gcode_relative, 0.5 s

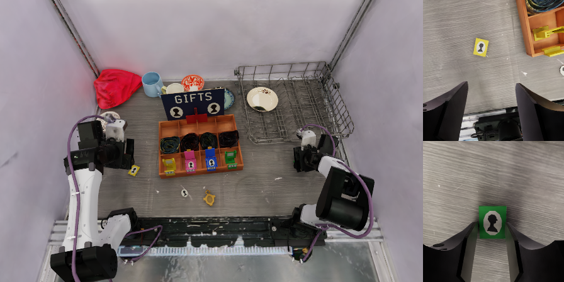R 264 -365 18, 55 13 -83, 24 -97 0, 33. L 210 319 196, 56 -9 -82, -17 -99 0, 59. Camera -167 -5 978, 50 1 -87, -1 -100 -2

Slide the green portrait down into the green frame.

T1 G91 G1 X7.2 Y9.8 Z35.6 A-0.1 B-1.6 C0.8 S0.0
T2 G91 G1 X23.9 Y-32.6 Z16.4 A-5.0 B1.5 C-6.7 S58.7
